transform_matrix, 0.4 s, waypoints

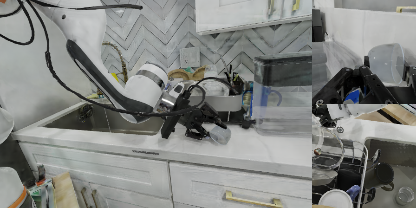R 594 -224 285, 53 -68 -50, -31 40 -87, 47. Camera 185 -481 566, 52 78 -33, 80 -59 -12
matrix: -0.792 -0.305 0.528 0.594 -0.610 0.398 -0.685 -0.224 -0.001 -0.865 -0.502 0.285; gripper: 0.047

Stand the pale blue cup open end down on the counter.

matrix: -0.794 -0.306 0.526 0.591 -0.608 0.398 -0.687 -0.223 0.001 -0.865 -0.502 0.286; gripper: 0.007
